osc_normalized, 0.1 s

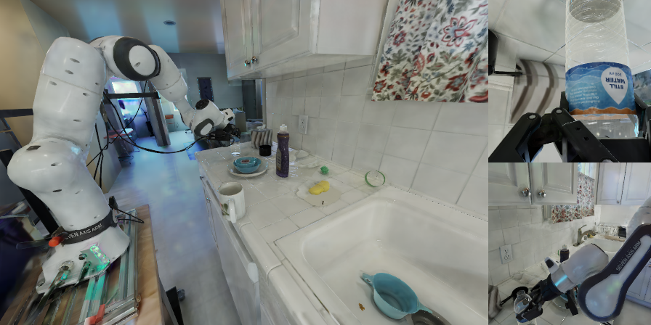R 700 323 126, 67 38 -64, -50 86 -2, 59. Camera 217 -603 376, 46 80 -38, 85 -52 -7

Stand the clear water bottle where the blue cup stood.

[0.000, 0.000, 0.000, 0.000, 0.000, 0.000, -0.32]
